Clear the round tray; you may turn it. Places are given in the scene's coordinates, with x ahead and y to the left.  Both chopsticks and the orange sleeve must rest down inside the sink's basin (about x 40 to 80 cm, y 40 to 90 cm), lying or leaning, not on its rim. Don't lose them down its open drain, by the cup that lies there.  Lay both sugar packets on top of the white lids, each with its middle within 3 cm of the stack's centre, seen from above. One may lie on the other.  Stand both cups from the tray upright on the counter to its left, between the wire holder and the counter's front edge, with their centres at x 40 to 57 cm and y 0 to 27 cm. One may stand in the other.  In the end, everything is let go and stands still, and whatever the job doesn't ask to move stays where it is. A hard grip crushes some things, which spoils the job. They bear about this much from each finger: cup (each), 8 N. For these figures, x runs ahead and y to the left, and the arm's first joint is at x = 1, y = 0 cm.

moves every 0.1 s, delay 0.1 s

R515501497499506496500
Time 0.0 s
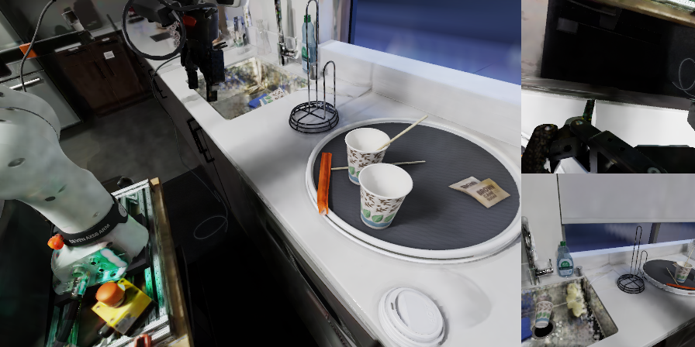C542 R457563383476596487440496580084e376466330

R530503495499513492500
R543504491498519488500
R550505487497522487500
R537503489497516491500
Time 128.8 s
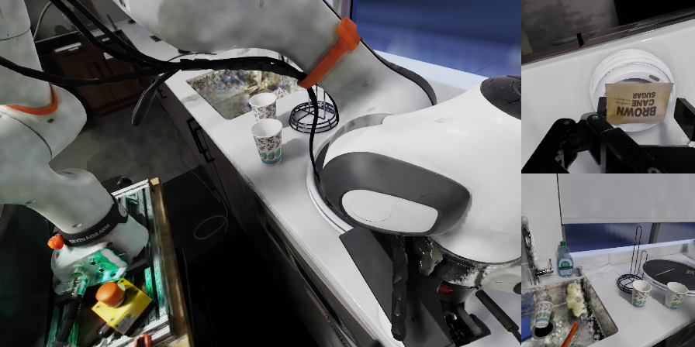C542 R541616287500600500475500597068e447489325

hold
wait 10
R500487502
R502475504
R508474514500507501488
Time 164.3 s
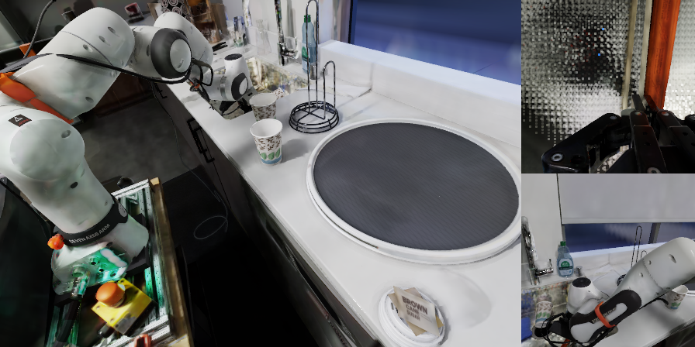C542 R465666515503599517520483596003e426541411

hold
hold
hold
R499500499500500500522
R499500499500500500522
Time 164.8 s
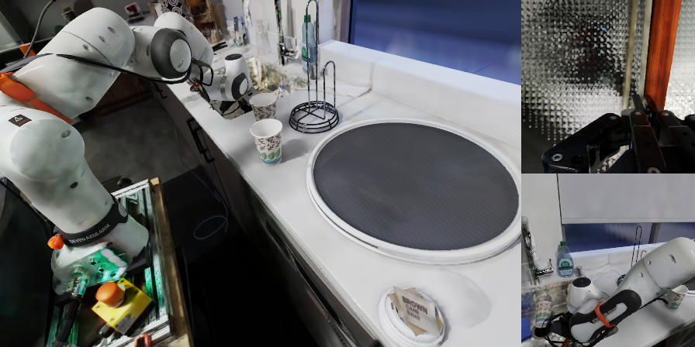C542 R465666515503599517520483596004e426541411

R499500499500500500520
R499500499500500500510
hold
hold
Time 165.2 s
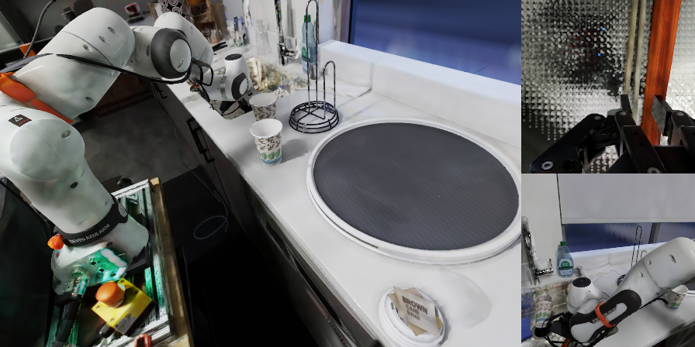C542 R465666515503599517520483596024e426540411

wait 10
R499476499
R498452498
R497432496
R496419493
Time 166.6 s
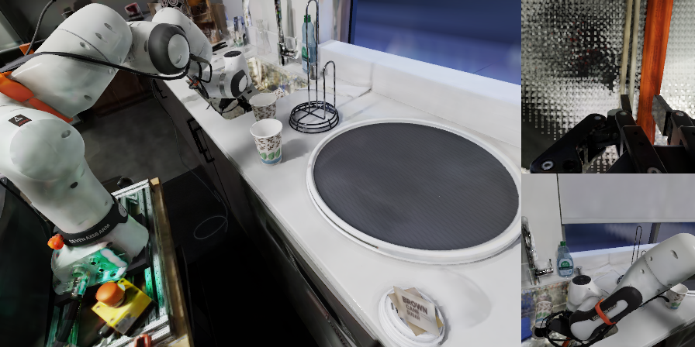C542 R465661516504598518520482596024e426536410

R494416487498500501540
R493418483497500502540
R492421481497500502540
R492423481497500502540
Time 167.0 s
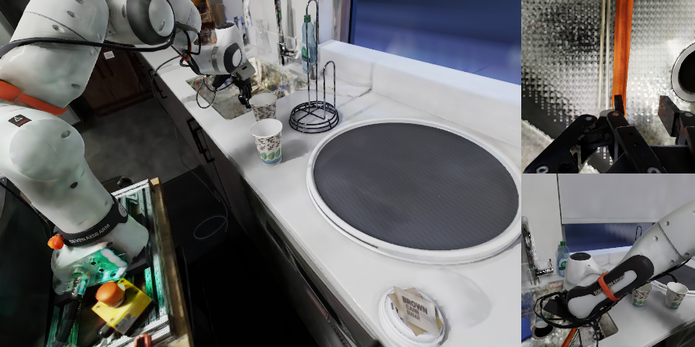C542 R465636517505598519520480596041e424519406

R492424481498500502538
R492424483498500502529
R493447485498500502519
R494470487498500502510
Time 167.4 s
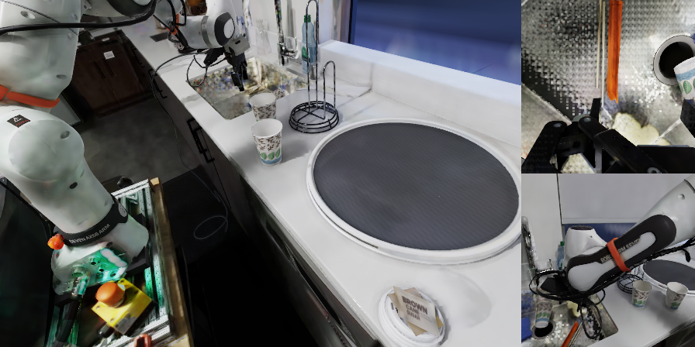C542 R464616515505598519520481596074e422505401

R495491490498500503500
R496503492498500503500
R497504494499500503500
R498502497
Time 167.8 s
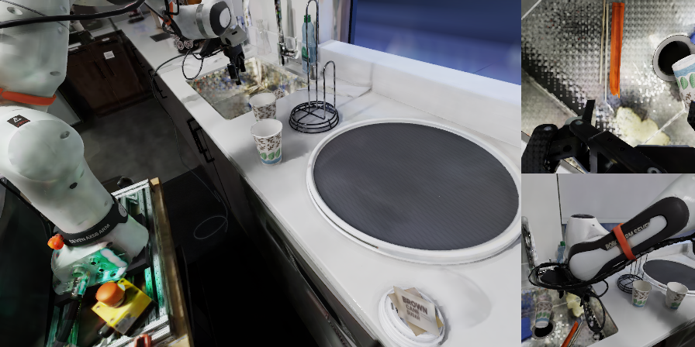C542 R463608512505598518520482596084e420500398

R498499499
R499498500
R499498500
R500498500
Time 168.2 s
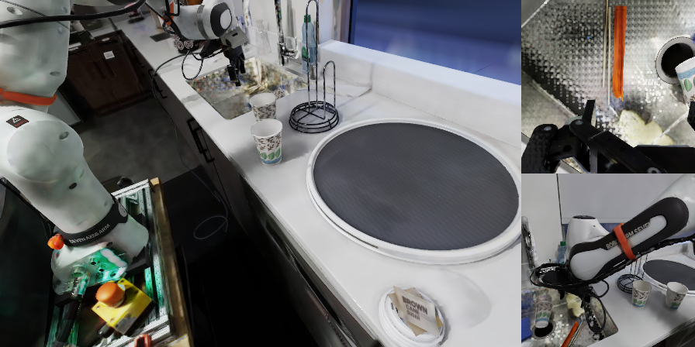C542 R463609511503598517521483596084e421500397

R501498500
R501498501
hold
hold
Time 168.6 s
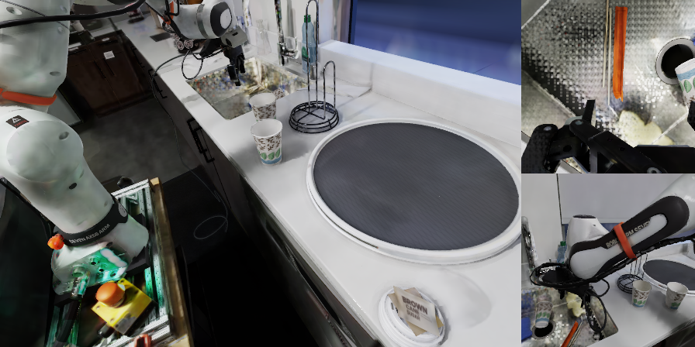C542 R463608511503598517520483596084e421500397

hold
hold
hold
hold
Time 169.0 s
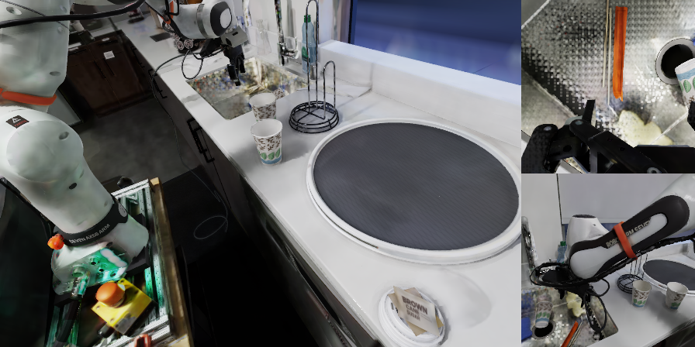C542 R463608511503598517520483596084e421500397

hold
hold
hold
hold
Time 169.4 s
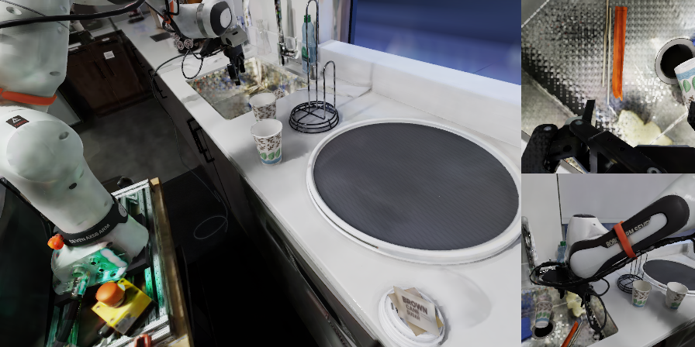C542 R463608511503598517520483596084e421500397

hold
hold
hold
hold
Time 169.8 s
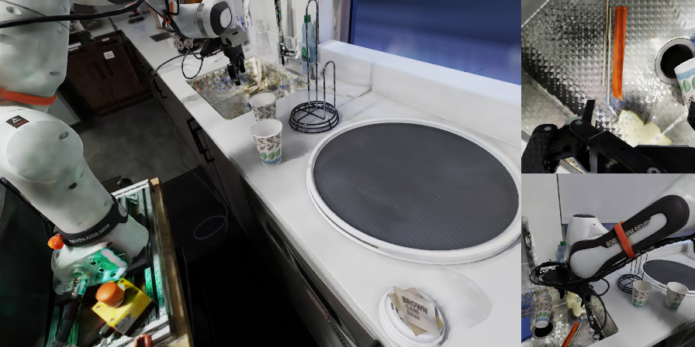C542 R463608511503598517520483596084e421500397

done
